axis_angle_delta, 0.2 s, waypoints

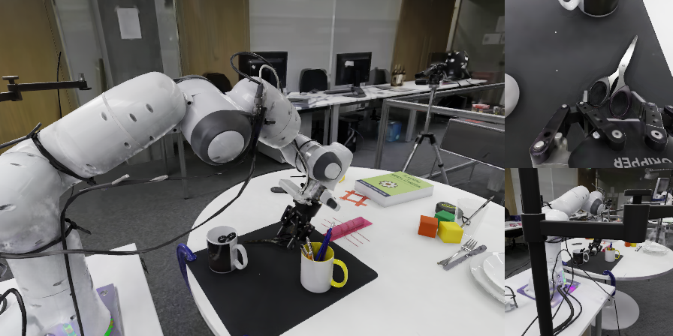R 581 75 15, -56 7 -83, 13 99 1, 65. Camera 123 -579 583, 43 82 -37, 88 -48 -2

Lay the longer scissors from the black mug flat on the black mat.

position: 0.0 -0.1 0.1; rotation: -0.82 -0.21 -0.53 0.7; gripper: 2.5
